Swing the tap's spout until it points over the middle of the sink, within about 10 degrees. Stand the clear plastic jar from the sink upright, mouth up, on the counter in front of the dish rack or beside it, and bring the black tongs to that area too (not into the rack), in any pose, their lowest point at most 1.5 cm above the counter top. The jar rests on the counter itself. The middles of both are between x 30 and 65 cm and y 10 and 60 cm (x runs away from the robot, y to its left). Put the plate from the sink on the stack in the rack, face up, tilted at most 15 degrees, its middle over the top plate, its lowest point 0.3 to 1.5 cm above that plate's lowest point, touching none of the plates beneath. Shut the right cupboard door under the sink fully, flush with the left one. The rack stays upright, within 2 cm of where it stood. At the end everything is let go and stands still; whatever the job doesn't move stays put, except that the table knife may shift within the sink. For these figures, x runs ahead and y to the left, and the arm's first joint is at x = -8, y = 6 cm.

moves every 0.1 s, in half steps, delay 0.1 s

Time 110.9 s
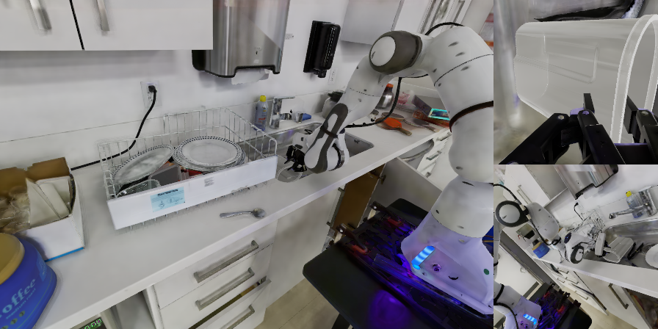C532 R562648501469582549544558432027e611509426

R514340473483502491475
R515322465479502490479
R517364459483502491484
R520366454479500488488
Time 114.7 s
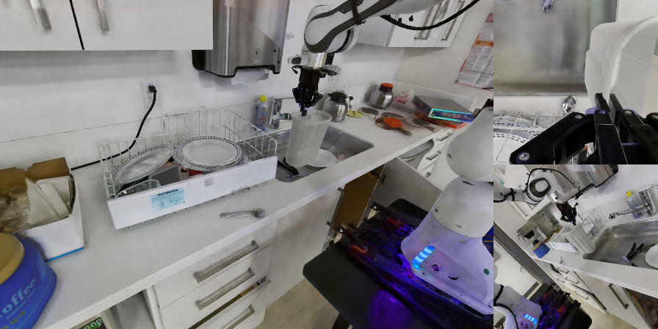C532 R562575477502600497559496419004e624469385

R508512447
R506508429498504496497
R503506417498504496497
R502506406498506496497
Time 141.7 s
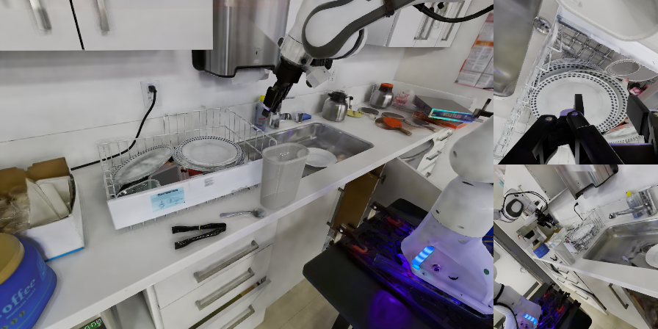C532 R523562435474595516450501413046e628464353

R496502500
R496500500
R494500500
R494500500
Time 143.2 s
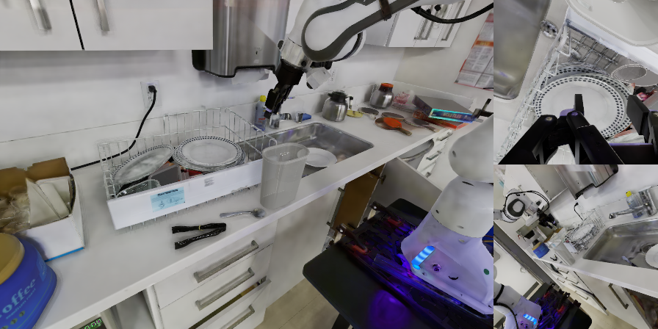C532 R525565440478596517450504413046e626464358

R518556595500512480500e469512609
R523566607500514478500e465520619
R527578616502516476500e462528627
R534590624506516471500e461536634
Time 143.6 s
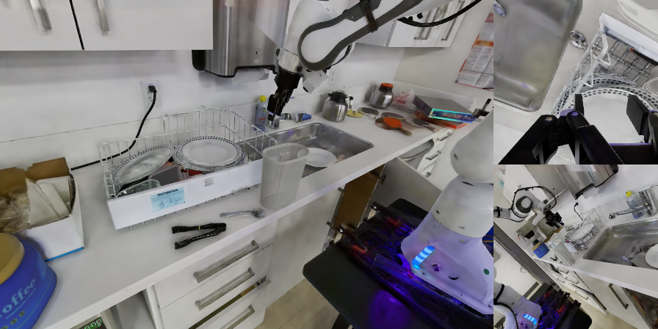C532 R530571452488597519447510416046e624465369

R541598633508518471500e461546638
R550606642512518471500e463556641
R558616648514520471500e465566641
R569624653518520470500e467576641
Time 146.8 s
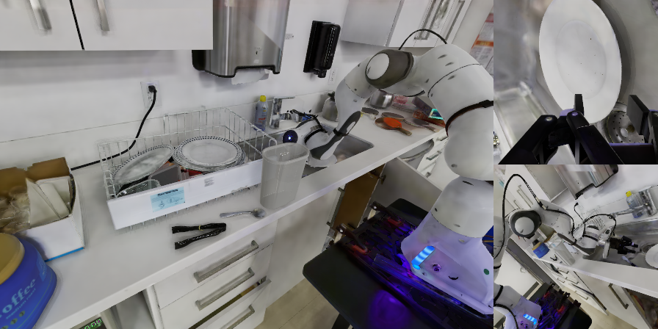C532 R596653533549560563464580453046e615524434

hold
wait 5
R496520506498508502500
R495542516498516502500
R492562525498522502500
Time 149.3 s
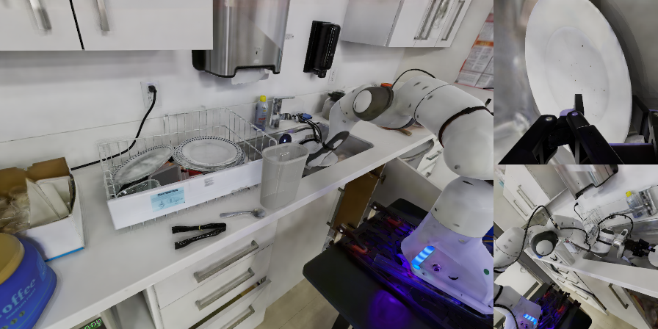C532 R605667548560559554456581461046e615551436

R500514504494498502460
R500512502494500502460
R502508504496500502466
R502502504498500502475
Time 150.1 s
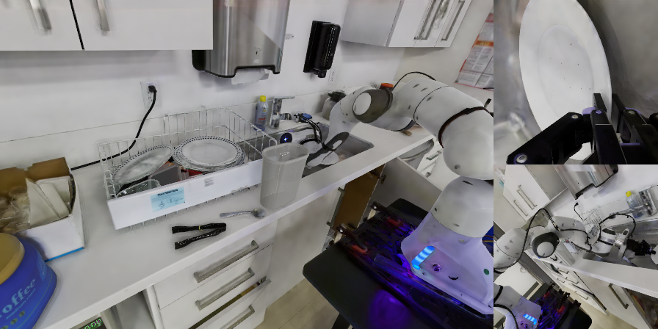C532 R606668550559561553455579459009e616551437

R520392446
R528366427504502494493
R537348413507502491494
R536380419507502491500
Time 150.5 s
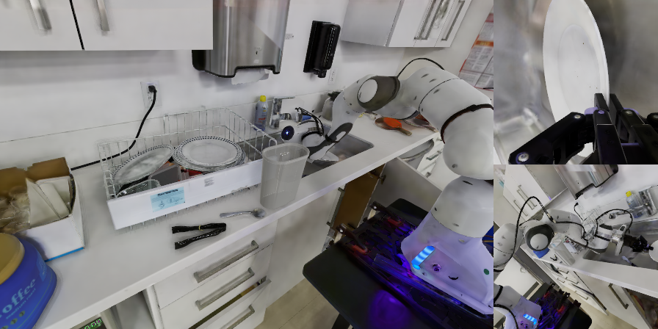C532 R606655548558561554455579459004e617538437

R540372419509502489500
R544358424513502485500
R540336427517498483496
R533362441515498485496
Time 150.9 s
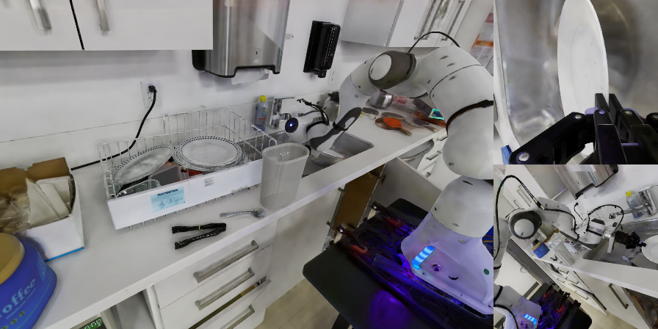C532 R608644541560559554457581460004e619523434

R529354439517496485496
R523348434517490485496
R516334428519486484496
R513362439517488487496
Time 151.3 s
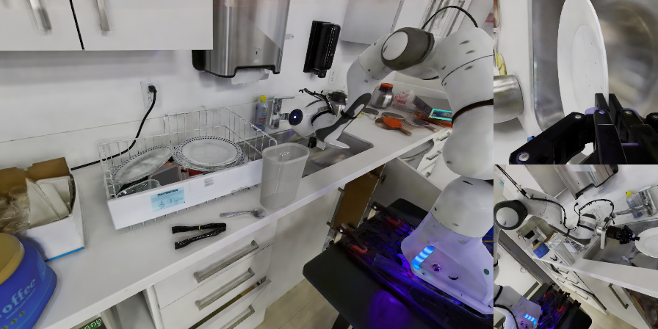C532 R610628536560555558462584461004e620509429

R509356433517484489496
R502350428517480489496
R498340422517474491496
R499370434515480493496
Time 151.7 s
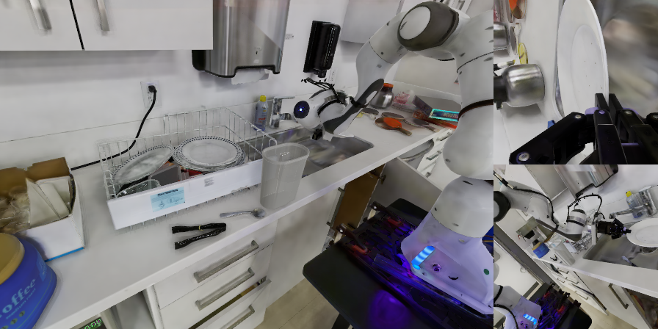C532 R609611531558550565468587462004e621495420

R498364430515478493496
R498360426515476493496
R494346422515470493496
R499374434514478495496
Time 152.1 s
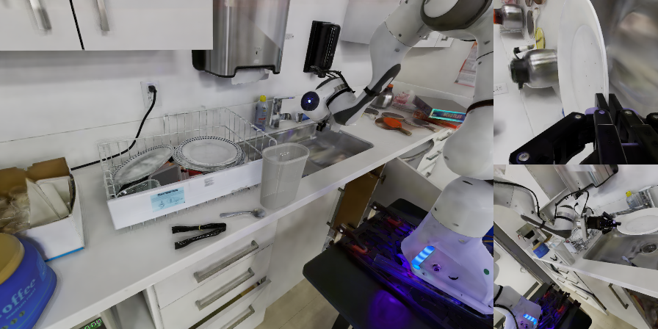C532 R606596525551546572474589462004e623483409

R503382436513480493496
R505392439511482493496
R506420451509484493496
R509440461507488493496
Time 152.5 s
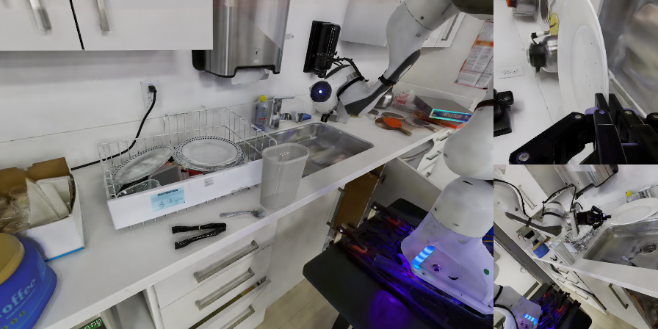C532 R604582520545543578478590463004e625475397

R512458469507492493496
R512470477507496493496
R511474481508496495496
R511472483508496495496
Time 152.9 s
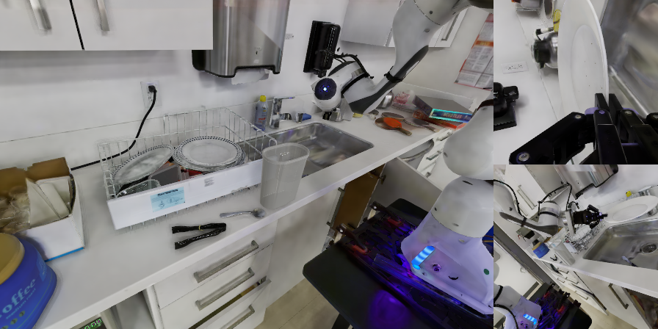C532 R604579517543542580480591463004e626472393

R511472485508498497496
R509476487506500500496
R505484492
R502492496
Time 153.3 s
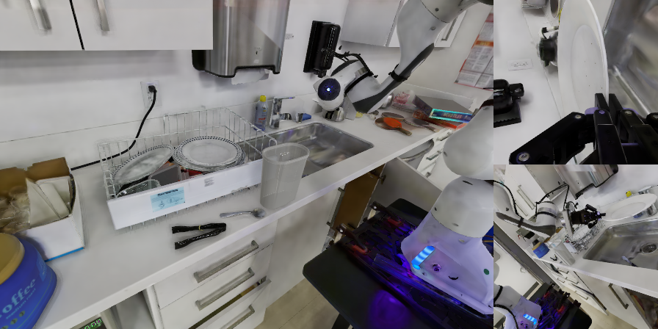C532 R606576516543540581482592464004e627471390

hold
R500504504
R498506506
R498506506
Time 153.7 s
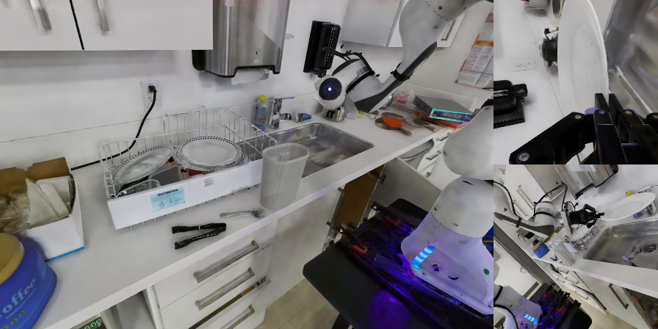C532 R606575515543539582482592465004e627470389

R498506506
R498506506
R496506506
R496506506
R496504506
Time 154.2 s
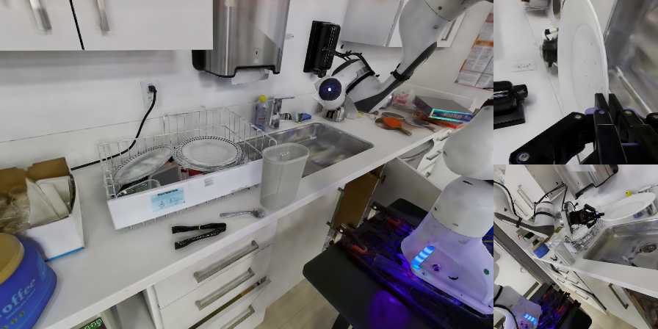C532 R606575515543539581482592465004e627470389

R496502506
R496500506
R498498504
hold
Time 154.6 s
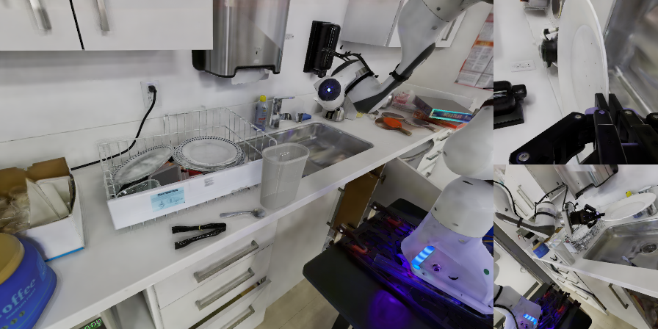C532 R606576515543539581482592465004e627471390

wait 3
R490500501e498500500
R460496503500496500496e488504505
R412492505502492500496e475508512
R356488502502488500496e457516517
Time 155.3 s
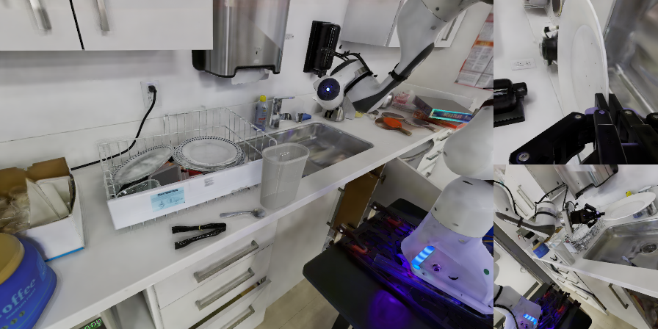C532 R603575516542539582482592466004e626471390

R303486494502484498496e438522523
R260488479502482498496e418530523
R230490458500480496496e401538518
R210496431500478494496e386544509
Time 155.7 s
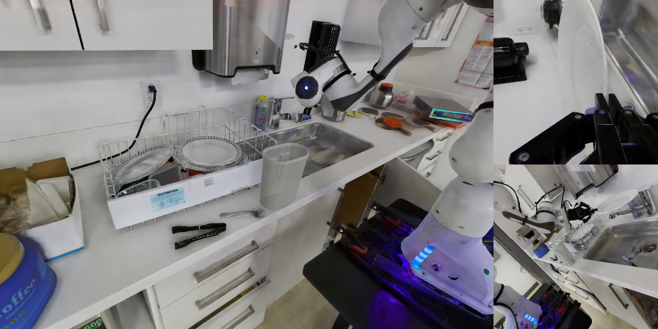C532 R573572514533537587484593467004e618473392

R295502448498486494496e414536507
R292504429497484492496e405540496
R281506401495482492496e398544482
R248506360495480492496e383550461
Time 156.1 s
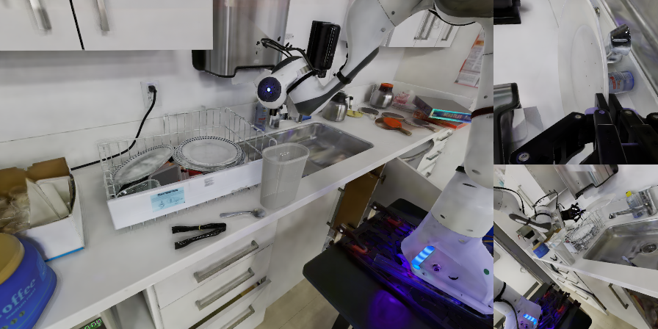C532 R535571501523536591488593466004e604478391

R308504385497486492496e407540467
R308506361499484490496e404544454
R319512346497482490496e407548443
R317512322497482488496e408550429
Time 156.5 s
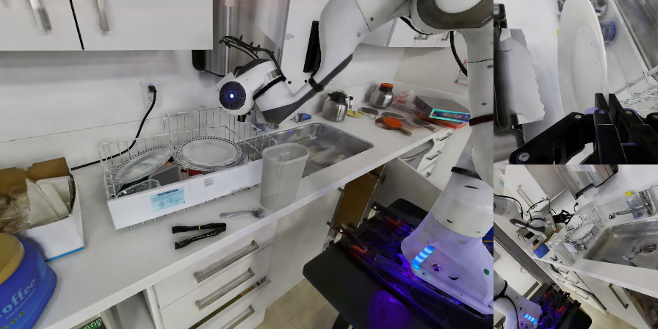C532 R502571479513536592492593465004e591484385

R326512305497482488496e411552419
R353510315499484488496e423548420
R390510352499488490496e440542433
R432508407499492490496e460530455
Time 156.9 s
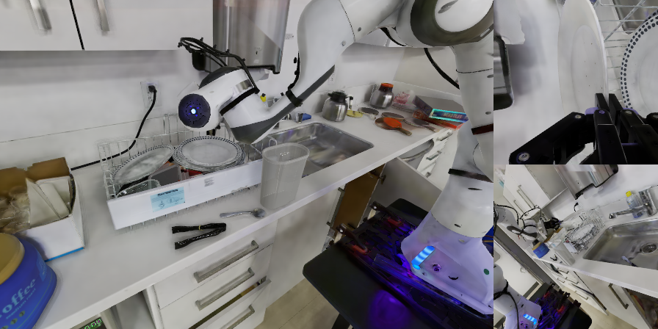C532 R477572448504537593499593463004e580489375

R467504465499498492496e476520476
R490502499497500492496
R499500512497502492496
R501500510498502494496
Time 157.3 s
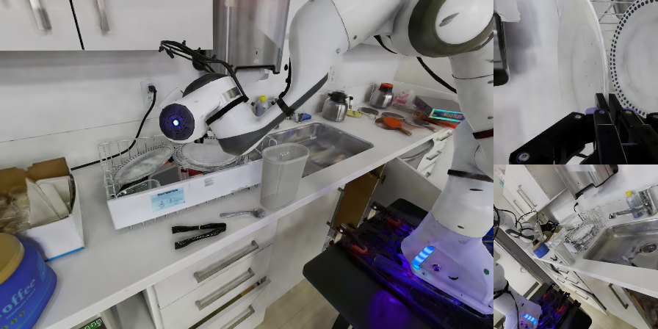C532 R470573440502536593501593464004e576492370

R498502502498500494496
R498504498498500494496
R498504496
R498502496
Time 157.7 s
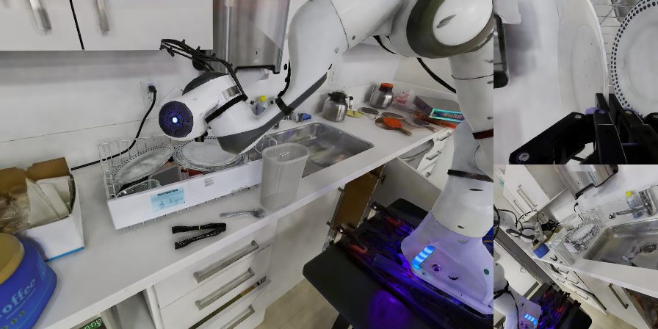C532 R471573441503537593502593463004e575493370

R498500496
hold
hold
hold
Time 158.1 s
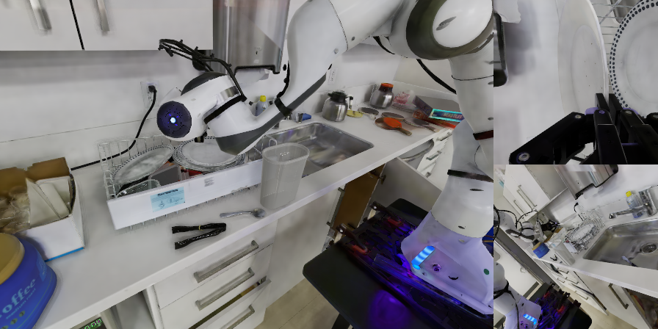C532 R470573440503537593503593463004e575493370

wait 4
R501530510496500500496
R502558522492500501496
R502558522492500501496
R502572530490500501496
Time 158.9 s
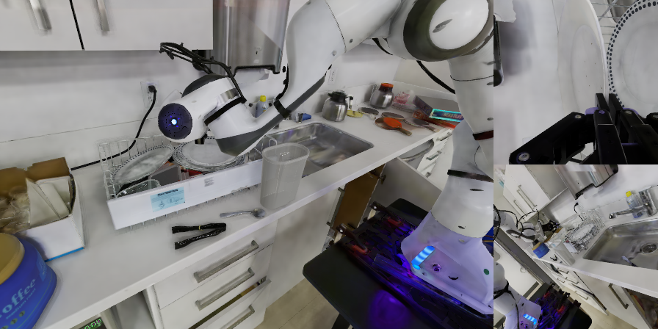C532 R471576441503539592504592461004e574494370

R501578532488502503496
R501584534486502505496
R501592532486502505496
R500596530486502505496
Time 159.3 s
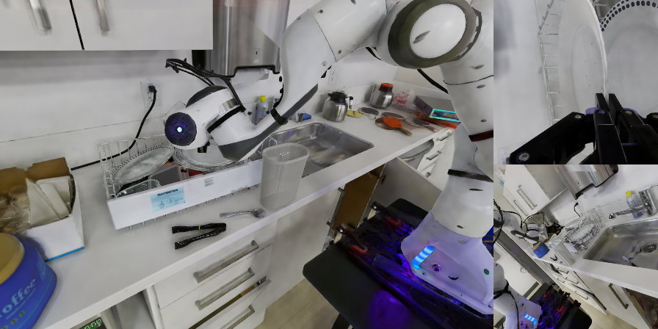C532 R471588446503544590506590456004e572498373

R498580522488504505496
R497574516491504507496
R495570508491504507496
R494558504489504507514
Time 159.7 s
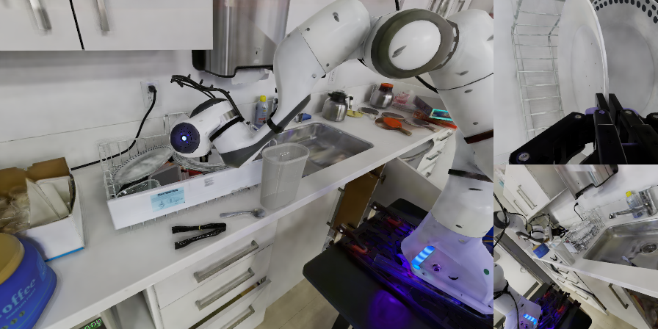C532 R472600449504549587506587451004e570503377

R496548502486504505500
R496538500484504505505
R498534500482502505500
R500534500480502504500
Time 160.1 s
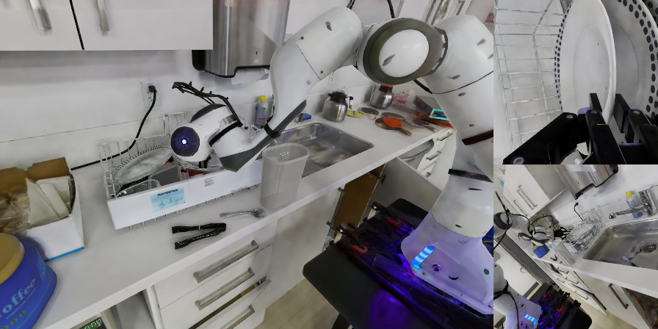C532 R471606449504553585504585447013e568506378

R502534502480502502505
R504536502480502502511
R502536502480502502509
R502532500484502501500
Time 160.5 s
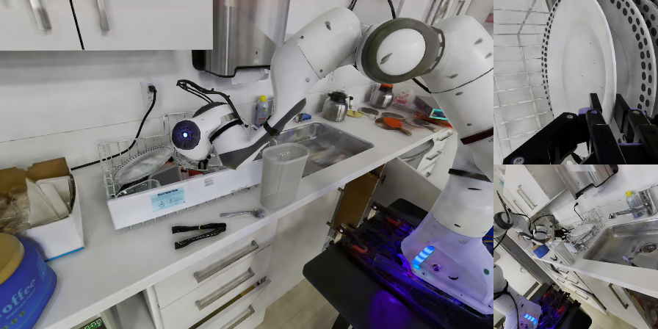C532 R471610449503560580502580440021e569506381

R502524500488502501500
R501514490492500501500
R502508480492500499500
R501496468492500499500
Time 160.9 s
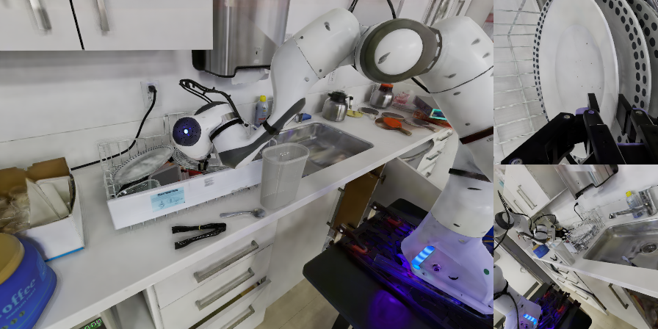C532 R471611449503562578502578438021e569506382

R503484460490502501500
R513442461492502501500
R523404466
R555378484
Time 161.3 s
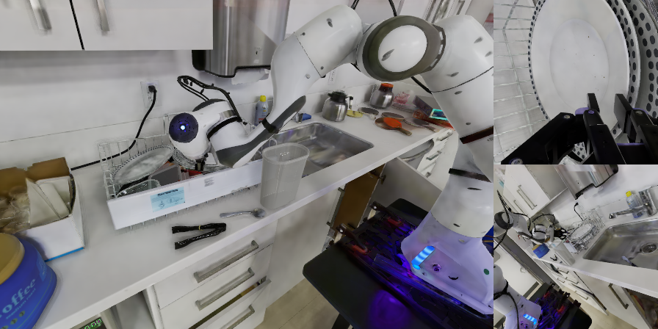C532 R468608445502565576502576435021e570504381

R586372493
R619384508498502494493
R640396517496502494493
R650404518496502494491
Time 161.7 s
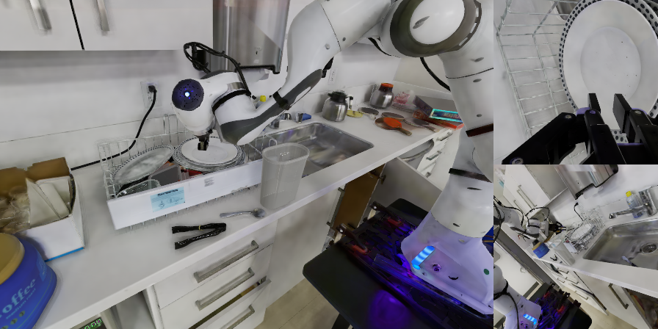C532 R474588447502564577501577436016e579492379

R650410516494500496500
R645410512494498498494
R643412511494498498500
R641412511496498498494
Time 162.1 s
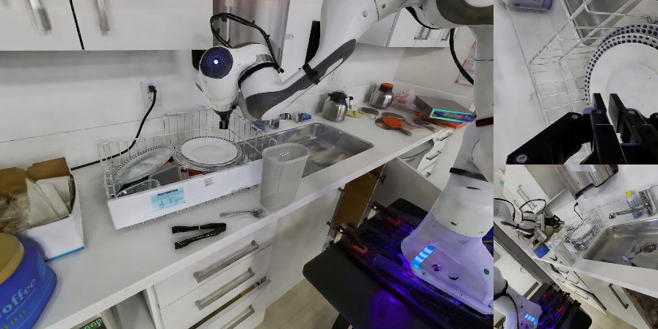C532 R490572454504564577501577436008e593479378

R639412511
R627424506496498500494
R615436503
R584466493
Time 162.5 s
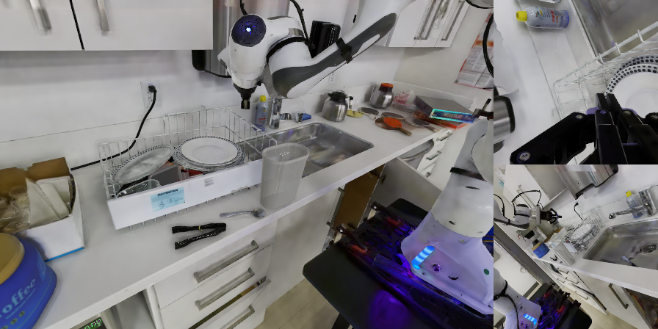C532 R506557459504564577501577436002e608470373

R557492485
R535510481
R523520482
R519520484
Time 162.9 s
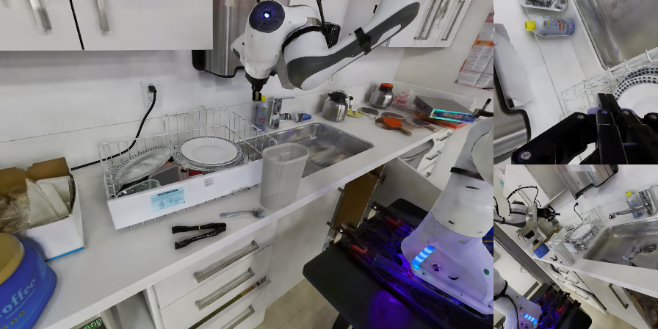C532 R513552459504564577501577436000e615467370

R517516487
R515510489
R511502493
R508498495
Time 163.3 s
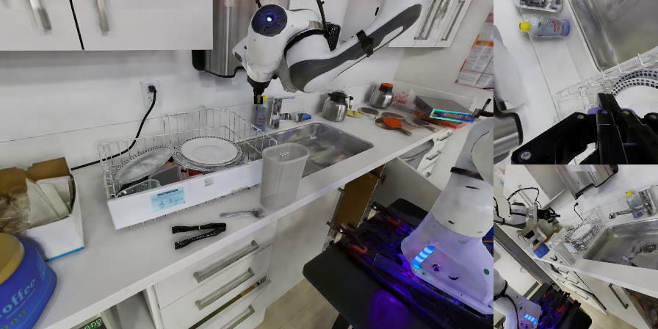C532 R514555458504565576502576435000e616467370

R504498496
hold
hold
R496502502
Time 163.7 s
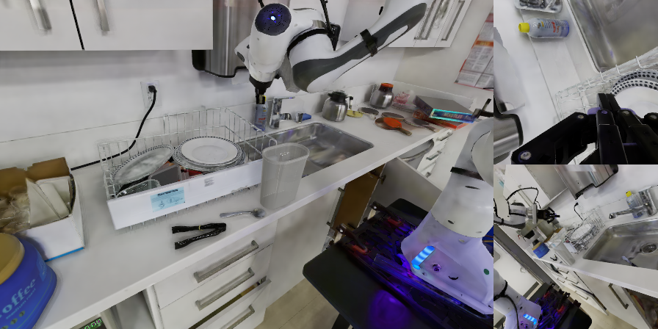C532 R515554457503565576502576435000e617467370

R496502502
R496502502
R496502502
R496502502
R496502502
R496502502
R494508521e487506511
R492526573500506502500e465516537
R496554649500510504500e436536575
R507592732502516504500e409562622
R502582698504512504500e420558607
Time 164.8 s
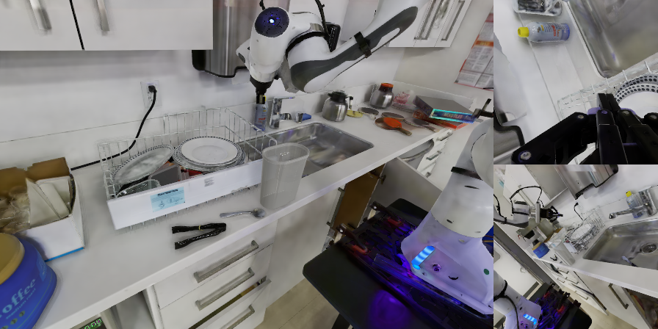C532 R517557467505566575499575434000e614469374

R519614735504514504500e417584635
R547638757506516504500e424608655
R534606700506512504500e444590621
R564628718506512504500e457610634
